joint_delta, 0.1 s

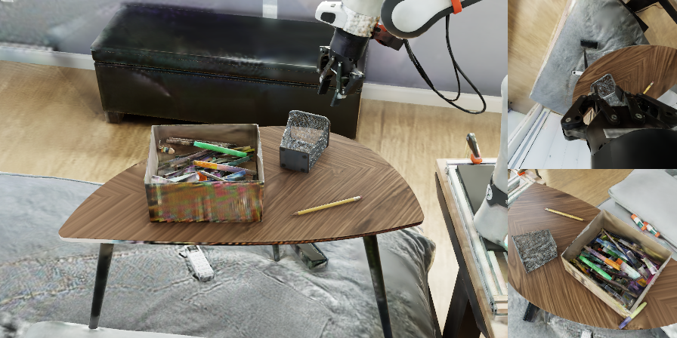R joints 1 -31 -20 -148 -2 132 -47, 424 -123 127, 24 7 -97, -52 85 -7, 47. Camera 600 1157 960, 0 -77 -63, -100 0 1

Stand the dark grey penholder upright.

R542480420466558535373484
